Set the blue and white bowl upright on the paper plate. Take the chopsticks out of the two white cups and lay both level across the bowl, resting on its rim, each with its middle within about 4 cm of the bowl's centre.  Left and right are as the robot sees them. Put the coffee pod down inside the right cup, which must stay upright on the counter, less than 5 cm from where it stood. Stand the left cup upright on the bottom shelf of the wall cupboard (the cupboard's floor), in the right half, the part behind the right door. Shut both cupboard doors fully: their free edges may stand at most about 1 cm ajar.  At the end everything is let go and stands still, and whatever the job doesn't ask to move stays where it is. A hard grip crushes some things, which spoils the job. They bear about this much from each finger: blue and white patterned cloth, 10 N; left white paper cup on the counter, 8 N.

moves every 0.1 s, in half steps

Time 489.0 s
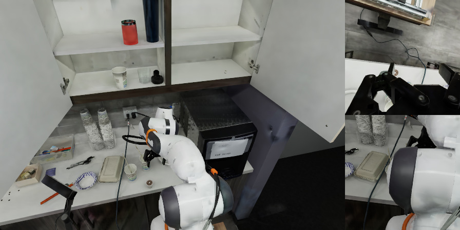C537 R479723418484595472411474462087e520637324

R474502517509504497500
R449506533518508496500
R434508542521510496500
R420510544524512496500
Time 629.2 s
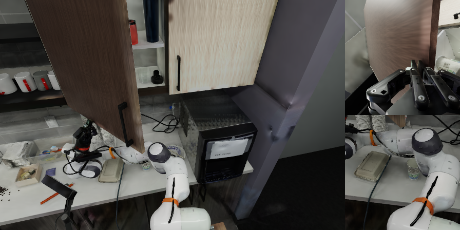C537 R399655440539413529551547572009e488706420

R559490560496494501500
R556492572493494498500
R555492583490494498500
R544492566493492498500
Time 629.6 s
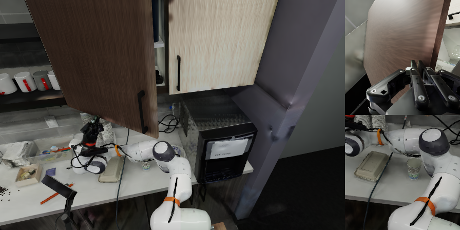C537 R406654449540414531552549570009e494705421

R543494576493492498500
R538494585492492497500
R534496595489492494500
R526498578490492496500
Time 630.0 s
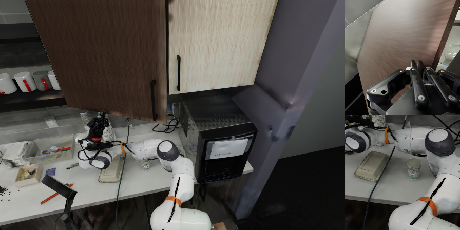C537 R411654459539414534553551568009e499705422

R523498587490490496500e537492503
R518498594490490496500e533492502
R513498605489490494500
R509496584493492496500
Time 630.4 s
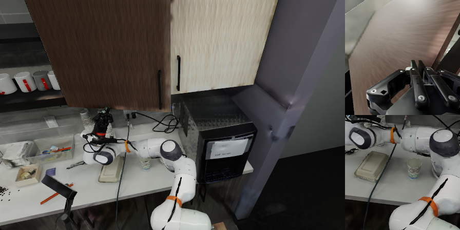C537 R413654468538415538553553566009e502705423

R503496586493492496500
R500496583493492496500
R495496581493490493500
R493496571494490494500
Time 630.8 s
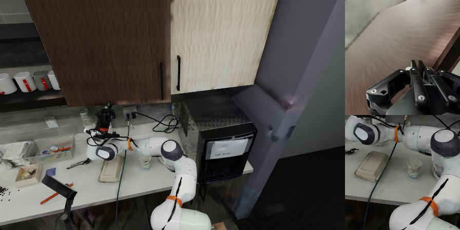C537 R414654479536416541554554565009e503705423

R492496564496490496500
R492498555496492499500
R491498548497492500500
R488498542497492500500e490490498
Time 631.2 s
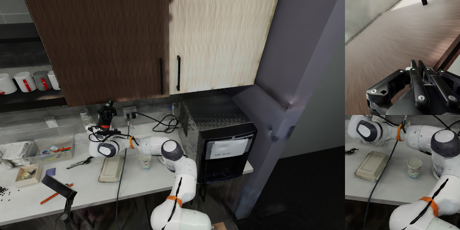C537 R414654485534416542554554564009e503706423

R485498539497492500500e486490497
R483498537499492499500
R481496535500492500500
R481496535500492497500
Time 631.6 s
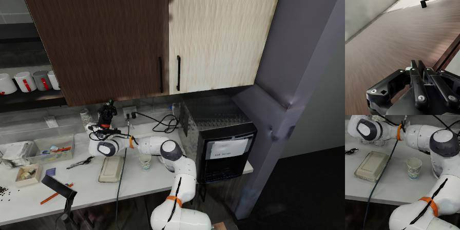C537 R414654487536417542554555564009e502706423

R481496535500492497500
R481496535500492497500
R481496535500492497500
R481496535499492496500
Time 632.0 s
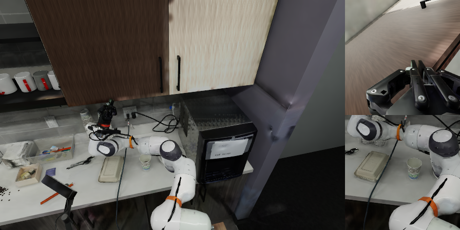C537 R414654487536417542554555564009e502706423

R481496535499490496500
R481496535499490496500
R481496535499490496500
R481496535499492496500
R490498507499494496500
R500498477500496497500
R508500456500498500500
R515510429500498500540
R520516411500500497540
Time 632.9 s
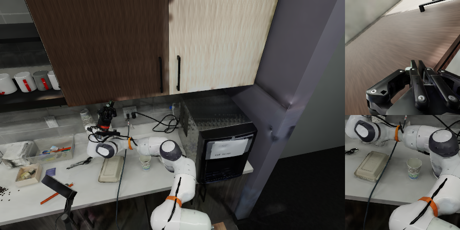C537 R415655483539418543552558563016e502706423

R523518406501498496540
R519512422504498493540
R519510434506498492540
R518508441507498493540
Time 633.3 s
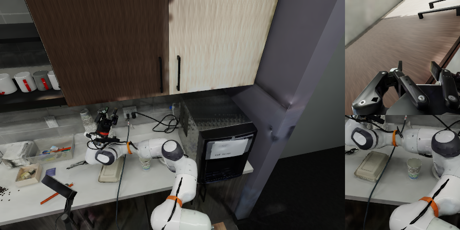C537 R417659474539420544552559561059e504706423

R516506442509498492529
R514504445507498493517
R512500449507498493505
R511498453507498493500
